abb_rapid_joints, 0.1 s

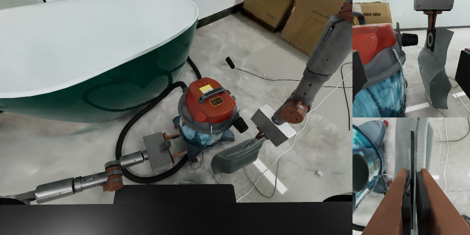R joints 12 90 84 111 141 12 -70, 449 -373 415, 0 0 -100, -87 -50 0, 4. L joints -80 -82 149 -90 -2 -12 6, 415 -25 417, 33 -94 -5, -94 -33 0, 71. Torso joints 163. Base. Camera 155 1 1089, 50 -1 -86, -1 -100 1
T_ROB_R: MoveAbsJ [11.7,89.6,83.9,110.9,140.5,12.1,-70.4], vmax, fine, tool0;
T_ROB_R: g_MoveTo 3.7;
T_ROB_L: MoveAbsJ [-80.0,-81.6,148.8,-89.7,-2.4,-11.8,5.7], vmax, fine, tool0;
T_ROB_L: g_MoveTo 71.2;
Set_torso [163.0];
Set_base [0.0,0.0,0.0];

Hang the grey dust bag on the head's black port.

T_ROB_R: MoveAbsJ [11.7,89.3,84.4,110.1,140.3,11.2,-70.1], vmax, fine, tool0;
T_ROB_R: g_MoveTo 0.0;
T_ROB_L: g_MoveTo 72.0;
